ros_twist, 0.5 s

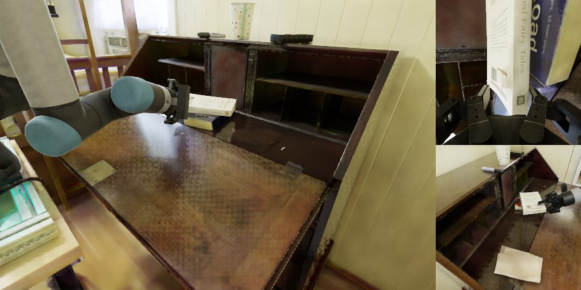R 515 -79 60, 81 47 -36, -31 -18 -93, 50. Camera 70 -665 294, 65 59 -47, 68 -73 2

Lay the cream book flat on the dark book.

twist: {linear: {x: -0.016, y: -0.010, z: -0.020}, angular: {x: -0.06, y: 0.09, z: 0.00}}
gripper: {position: 0.050}
